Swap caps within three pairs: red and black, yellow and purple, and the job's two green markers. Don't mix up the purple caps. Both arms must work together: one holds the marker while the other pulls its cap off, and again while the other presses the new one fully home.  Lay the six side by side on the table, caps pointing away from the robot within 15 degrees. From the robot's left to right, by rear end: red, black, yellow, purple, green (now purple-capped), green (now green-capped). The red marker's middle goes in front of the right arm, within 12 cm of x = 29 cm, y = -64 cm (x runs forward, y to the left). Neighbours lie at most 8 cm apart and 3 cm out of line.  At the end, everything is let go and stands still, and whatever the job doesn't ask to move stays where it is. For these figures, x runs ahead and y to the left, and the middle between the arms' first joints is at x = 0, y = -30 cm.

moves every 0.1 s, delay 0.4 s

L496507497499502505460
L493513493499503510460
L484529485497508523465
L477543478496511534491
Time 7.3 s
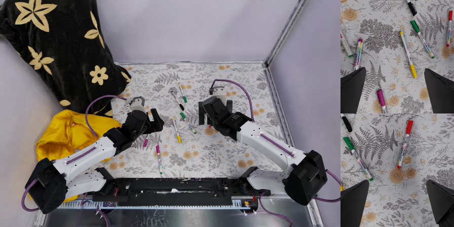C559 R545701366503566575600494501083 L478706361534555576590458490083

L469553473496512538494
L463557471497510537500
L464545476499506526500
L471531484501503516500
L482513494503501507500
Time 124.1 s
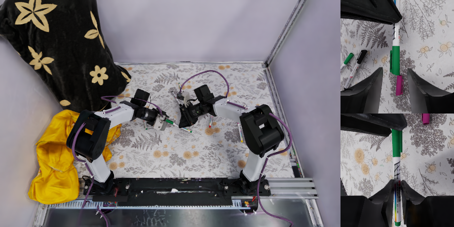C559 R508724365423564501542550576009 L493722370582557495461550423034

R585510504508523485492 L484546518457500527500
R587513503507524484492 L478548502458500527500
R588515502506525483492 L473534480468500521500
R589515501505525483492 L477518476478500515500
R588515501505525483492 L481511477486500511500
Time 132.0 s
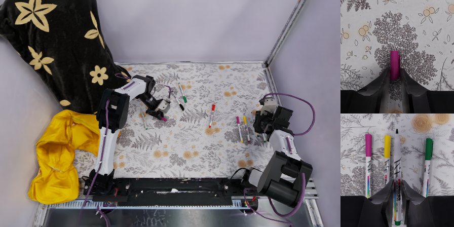C559 R598724366493572569600501509010 L487738383561571465450500414013

R416496501491476515492 L500484500
R416495501491475515492 L500469500
R416494502491475515492 L501454501
R416492503492475516492 L501444502
R415491505493475516492 L497454498506499497490
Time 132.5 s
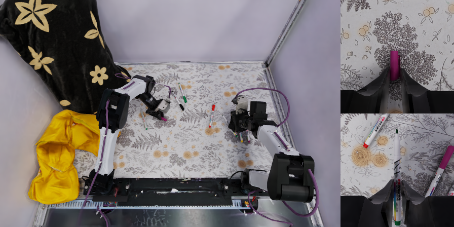C559 R567724366463575555590516540010 L486738382561571464450500413013

R413490505494475517492 L493466495510498495490
R415489505495475516492 L487478492521496489490
R417488505495476516492 L484487498532493484490
R434488504495481514492 L486491504540492479490
R448489503496485512492 L494486514547493475490
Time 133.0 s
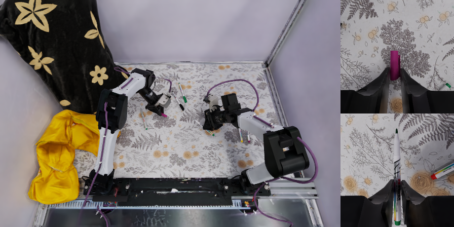C559 R535726365438573528569534564010 L487727382561571464450500413013

R471490500497491509492 L512482520539498478490
R484491500498494506492 L525481519528503483490
R491492500499497505492 L527480522519504488490
R493493501499497504492 L520485513511503491490
R494493501499497504492 L513489506507502493490
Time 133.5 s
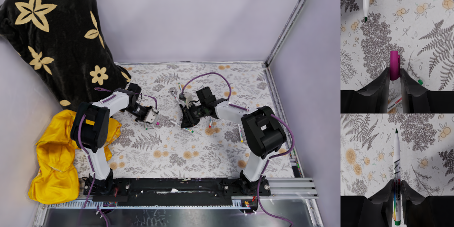C559 R509726366424565506546546576010 L477728371571569488458528414013

R494494501499497504492 L508491504504501494490
R495495501500498503492 L507492502503501495490
R498498500 L507492501503501495490
L506493500503501496490
L505494500502501497490
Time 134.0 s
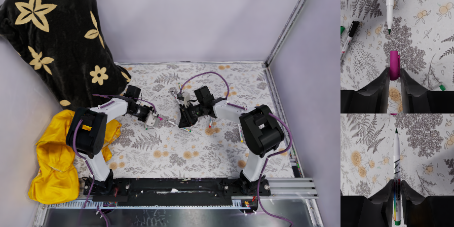C559 R507725366422563504543548576010 L481725376576565499460546421013

L503494500
L502495501
L501497501
hold
hold
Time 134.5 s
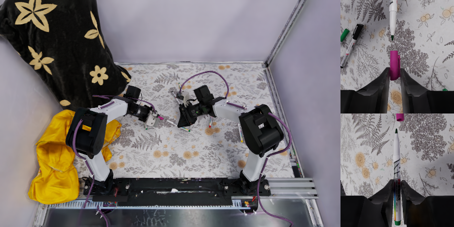C559 R506724366421561502541550577010 L483724376579562499461549422013

hold
L502499498500502500490
L505498496500505500490
L504498497500505500490
L503498498500504500490
L502498501
L501498502
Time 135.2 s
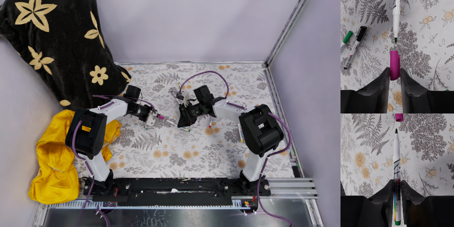C559 R506724366421561502541550577010 L483723376579561499461550423013

L501499502
L501499502
L501499502
hold
L500503500
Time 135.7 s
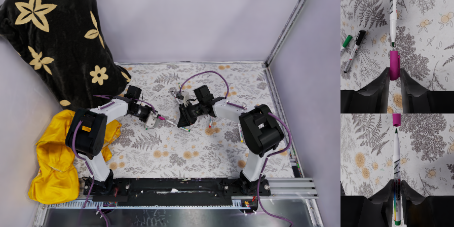C559 R506723366421561502540550577010 L484723375579561497459550424013

L499505499
L499504499
L499503500
hold
hold
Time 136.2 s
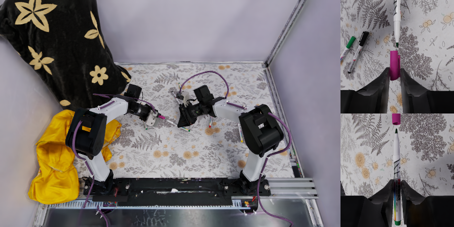C559 R506723366421561502540550577010 L484721376580561497458551425013

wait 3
L508500495500503500490
L515500489500505500490
L515500489500505500490
L510500492500504500490
L503500497
hold
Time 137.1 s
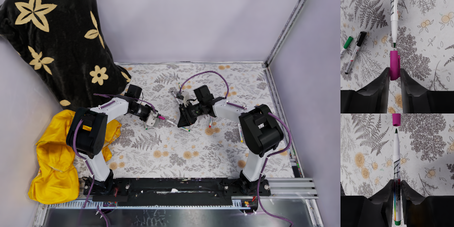C559 R506724366421561502541549577010 L485722375579561496457550425013

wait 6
L504501497498497498490
L508501496496495495490
L511501495497495495490
L511501493498496496490
L510500493499497497490
L509499494500497498490
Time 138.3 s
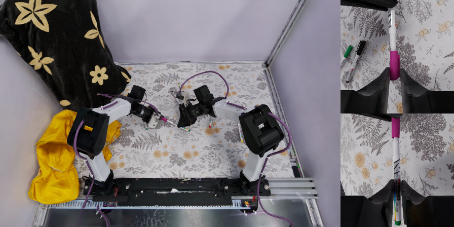C559 R506724366421561502541549577010 L488722373579561493455550426013

R495495503502499502492 L510498491500499498490
R490490507505498504492 L512495488500501497490
R485484512508498507492 L514493484499503495490
R480479517511497509492 L516490481498505493490
R474471522515496511492 L522488474498508491490
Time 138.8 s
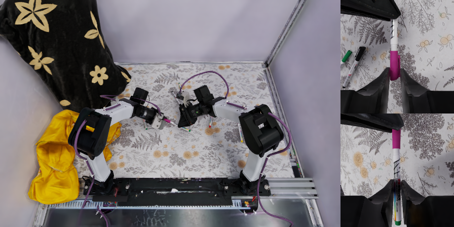C559 R506724366422562503542549576010 L492723372581558493459549423013

R468463528519495514492 L527485468496511490490
R465458531522495516492 L529483465496512488490
R462453534524495517492 L529481463494513487490
R462453534524495517492 L529481463495513487490
R462453534524495517492 L528481464495513487490
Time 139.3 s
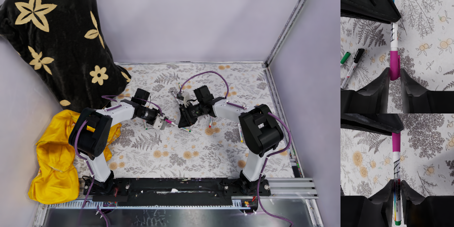C559 R506725366422563503542549576010 L493724371581558493459548423013

R474467524516496512492 L518486476497508491490
R485481513509498507492 L507490488500504495490
R492489507504498505492 L501493495501501497490
R498496500500499502492 L495495501503499499490
R498495500 L495495501503499499490
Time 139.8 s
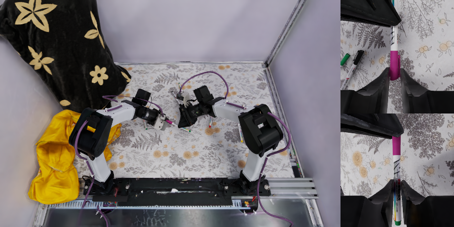C559 R506725366422563503542549576010 L494724370581558493459548422013

R497495500 L496495500
R497495500 L496495500
R497495500 L497495499
R497495500 L497495500
R497495500 L497495499
R497495500 L497495499
R498496501 L498496500
R499497502 L499497501
R499498503 L500498502
R499498503 L500499502
R499498503 L501499502
R500498503 L501499502
R500498503 L501499502
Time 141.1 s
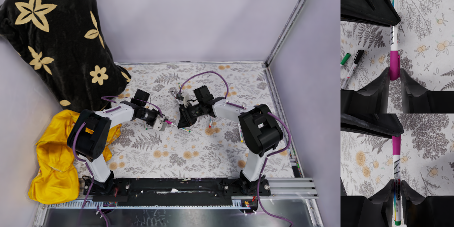C559 R506724365421561501540551576010 L493723369582558494459549423013

R500499502 L501499502
R500499502
hold
hold
hold
